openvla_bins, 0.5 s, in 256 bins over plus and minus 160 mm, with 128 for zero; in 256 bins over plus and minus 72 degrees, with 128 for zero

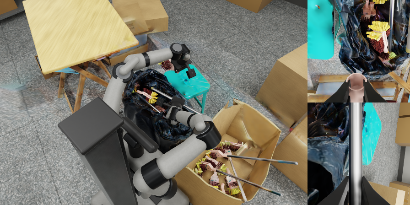R 128 -5 1268, 10 -32 94, 30 -89 -34, 14. L 132 -181 1269, -18 44 88, -82 43 -38, 13. Camera 1695, 0 -60 -80

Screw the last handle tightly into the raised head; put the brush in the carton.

170 114 104 150 146 110 0 128 128 128 128 128 128 0
